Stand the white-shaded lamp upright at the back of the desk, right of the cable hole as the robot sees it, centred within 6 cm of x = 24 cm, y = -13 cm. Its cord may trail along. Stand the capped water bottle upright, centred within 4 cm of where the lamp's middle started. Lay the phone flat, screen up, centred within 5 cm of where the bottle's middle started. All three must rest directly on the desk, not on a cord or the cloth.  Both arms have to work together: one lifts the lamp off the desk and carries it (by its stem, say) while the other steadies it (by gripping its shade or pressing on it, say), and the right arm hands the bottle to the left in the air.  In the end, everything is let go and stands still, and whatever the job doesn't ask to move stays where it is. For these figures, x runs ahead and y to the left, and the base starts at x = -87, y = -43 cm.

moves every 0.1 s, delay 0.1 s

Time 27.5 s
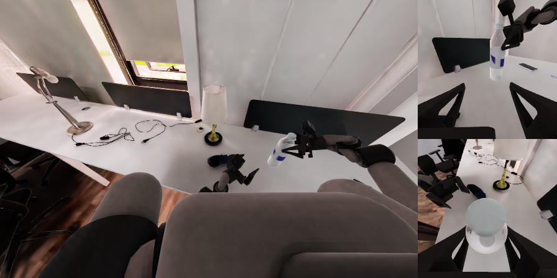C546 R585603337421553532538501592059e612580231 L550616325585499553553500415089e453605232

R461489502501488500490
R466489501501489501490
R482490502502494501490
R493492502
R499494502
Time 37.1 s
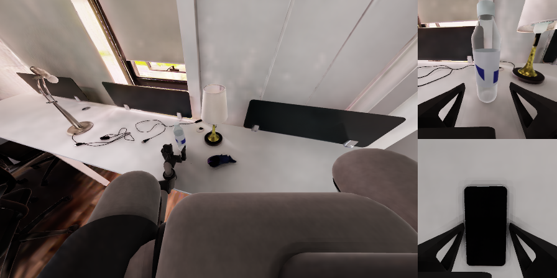C546 R692653299525593528573501432088e606585255 L453634368517499598598500483088e458608238

R499501500 L494476461
R499501500 L498484478
L500497492
L500503498
hold
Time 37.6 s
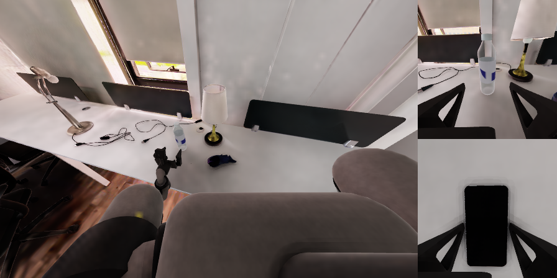C546 R692653299525593528573501432088e606585255 L451625353517499599599501483088e456606222

hold
L499502499
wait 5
R500500500500499500460
R500499500500499500460
R500500500500499500460
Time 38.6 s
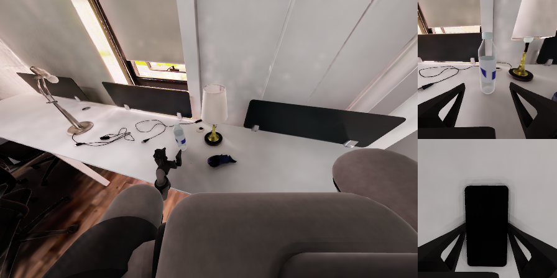C546 R692653299525593528573501432079e606585255 L450625353516499599599500484088e456605221

R499500500500500500460
R499500500500500500460
R498493501
R496486503
R489481509500501500490
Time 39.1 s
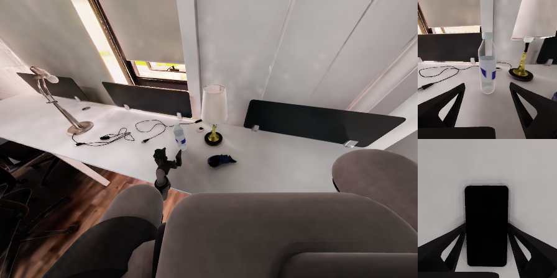C546 R691653299525593528574500433079e605586255 L450625353516499599599500484088e456605221

R484478512501503500490
R472482521501506499490
R462489524501509499490
R450498530501511501490
R447499535502511501490
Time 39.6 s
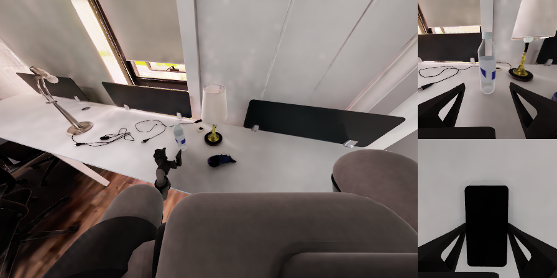C546 R681646306527593525569499427079e599592255 L450625353516499599599500484088e456605221

R448496536502512500490
R447495537502512501490
R447495536502512501490
R445496537502512501490
R448499534502511501490
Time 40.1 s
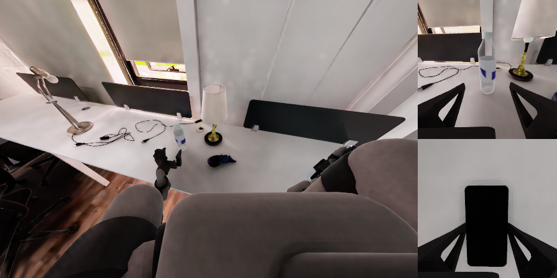C546 R655646321531593518553499415079e574598274 L450625353516499599599500484088e456605221

R452500533502510500490
R463505526502507500490
R472509519502505500490e468478523
R484513510501503500490e480481517
R488515508
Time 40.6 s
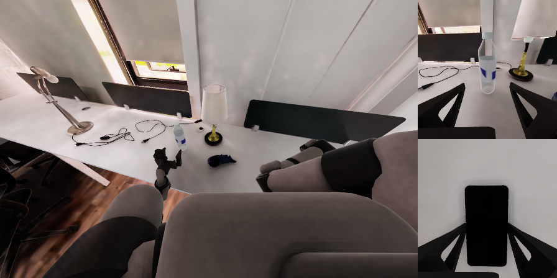C546 R635649333535593514540499408079e552590289 L450625353516499599599500484088e456605221

R494510508
R500504504
R501503501e499492506
R500503500e499493506
R498502500
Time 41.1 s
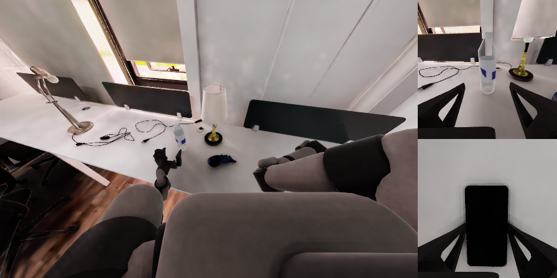C546 R633653336535593515539501408079e549587292 L450625353516499599599500484088e456605221

R497501501
R497501501
R497501501
R497501501
R498502500
R498501500
hold
